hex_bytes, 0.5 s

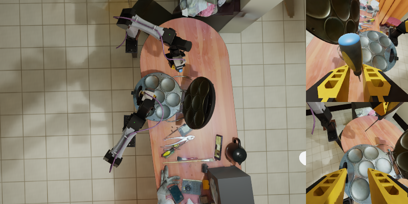R 31 1754 56, 25 71 66, 95 -5 -31, 40. L 192 1755 219, 15 67 -73, -95 -9 -29, 21. Camera 1990, 3 100 1, 100 -3 0

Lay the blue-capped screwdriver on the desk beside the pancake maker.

6FF5EC8AF8C84BC74E9E155E68B7EB92242567BFFF
